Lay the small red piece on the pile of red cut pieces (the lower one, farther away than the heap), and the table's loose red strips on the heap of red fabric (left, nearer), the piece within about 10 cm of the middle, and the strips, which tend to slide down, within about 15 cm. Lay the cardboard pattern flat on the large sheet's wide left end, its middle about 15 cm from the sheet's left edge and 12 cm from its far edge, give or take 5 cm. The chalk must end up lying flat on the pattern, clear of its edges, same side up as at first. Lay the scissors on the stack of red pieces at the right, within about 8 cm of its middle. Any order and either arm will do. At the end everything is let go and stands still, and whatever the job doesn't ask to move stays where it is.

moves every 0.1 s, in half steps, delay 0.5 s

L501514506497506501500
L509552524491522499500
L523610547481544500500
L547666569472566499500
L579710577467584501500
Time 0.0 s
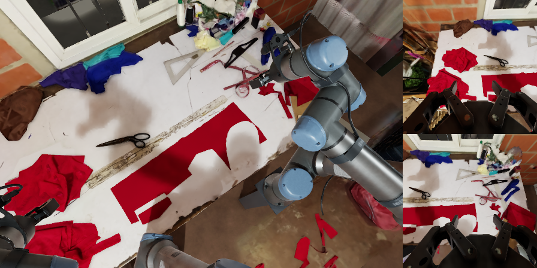C570 R547673366475588539582498557088 L379669254470587539582504556087

L615738576464598501500
L651752556460608503500
L676750527462612505500
L688734490462610505500
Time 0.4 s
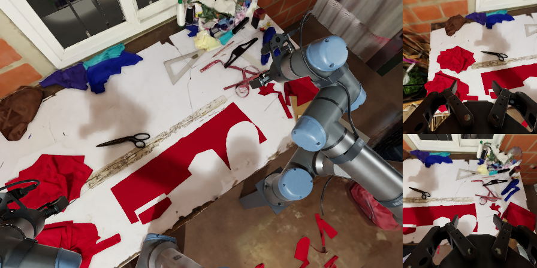C570 R547673366475588539582498557088 L383686261478591536593508535087

L679706458466602505500
L656666439471588505500
L617620436479570503500
L572572453487544502500
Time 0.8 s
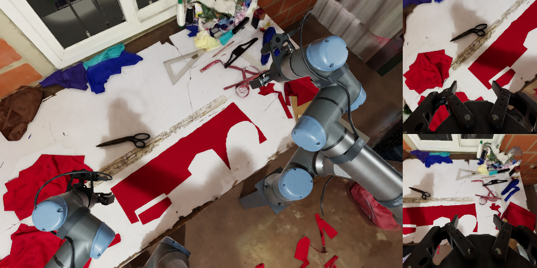C570 R547673366475588539582498557088 L412736272498598518591510460087

L531530477494520501500
L508508495
hold
hold
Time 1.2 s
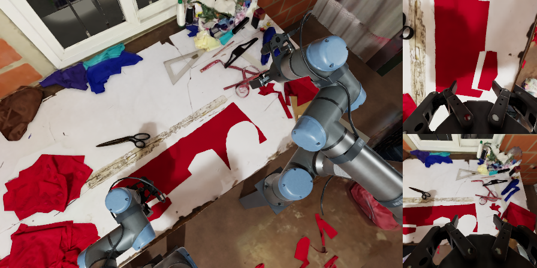C570 R547673366475588539582498557088 L437763263500600502561502421087

hold
hold
L499506502500500500460
L497512501500500500460
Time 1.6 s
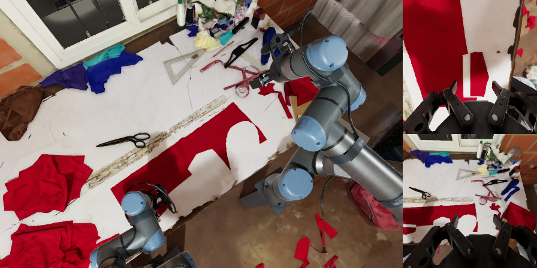C570 R547673366475588539582498557088 L441767260500600500554500416087

L497516501500502500460
L497512501500502500460
L497512501500500500476
L498512499498500499485
L499512497
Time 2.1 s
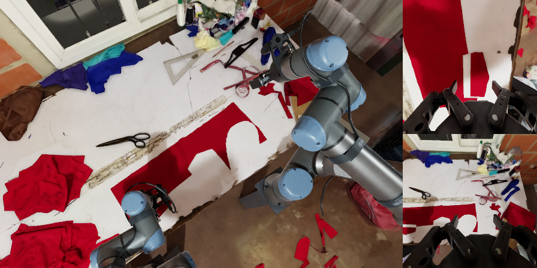C570 R547673366475588539582498557088 L441768260500600500554500416071

L500510500
L499510502
L500508500
L499508497
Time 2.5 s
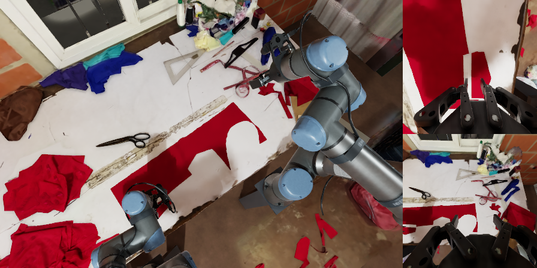C570 R547673366475588539582498557088 L440770261500600500553500415031

L499506497
L501508498
L500506500
L500506500
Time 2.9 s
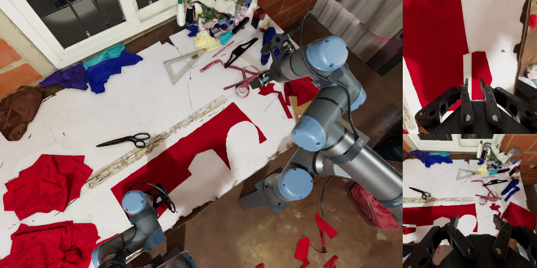C570 R547673366475588539582498557088 L440771261500600500553500415032

L501506498
L501508498
L501508498
L500504500
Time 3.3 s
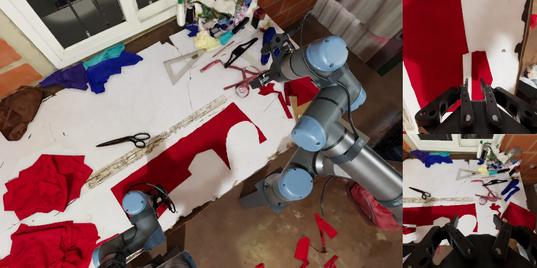C570 R547673366475588539582498557088 L440772261500600500553500415032

L501504498
L501504498
L500506500
L500506500
